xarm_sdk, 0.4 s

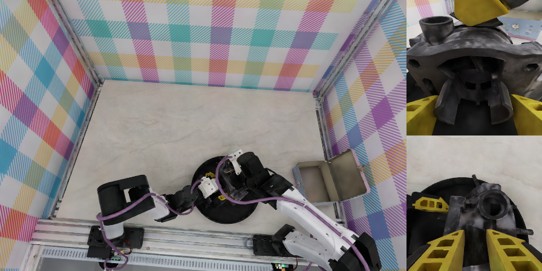R 234 -116 142, 49 37 -79, 58 -82 -2, 22. L 201 -70 67, 53 -79 -32, -83 -55 -2, 75. Camera -90 -10 1000, 48 1 -88, 5 -100 1
right.set_servo_cartesian([233.8, -116.4, 141.8, -178.8, -37.9, 34.5])
right.set_gripper_position(202)
left.set_servo_cartesian([200.5, -70.2, 66.9, -176.0, -71.1, -60.4])
left.set_gripper_position(685)

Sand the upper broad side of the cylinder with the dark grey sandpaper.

right.set_servo_cartesian([252.1, -152.2, 131.9, -175.3, -37.5, 29.9])
right.set_gripper_position(154)
left.set_servo_cartesian([200.4, -69.9, 66.9, -176.2, -71.1, -60.2])
left.set_gripper_position(641)
